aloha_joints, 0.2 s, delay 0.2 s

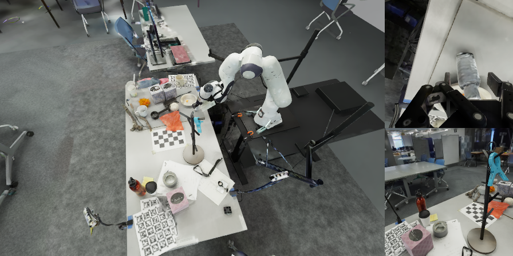R joints -15 34 -21 -129 -51 177 92, 473 -325 74, 11 -36 -93, 95 33 -1, 65. Camera 811 676 1298, -15 -53 -83, -96 28 0
[-0.257, 0.602, -0.375, -2.247, -0.896, 3.095, 1.601, 0.74]

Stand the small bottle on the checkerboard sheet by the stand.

[-0.226, 0.640, -0.412, -2.223, -0.904, 3.119, 1.639, 0.75]
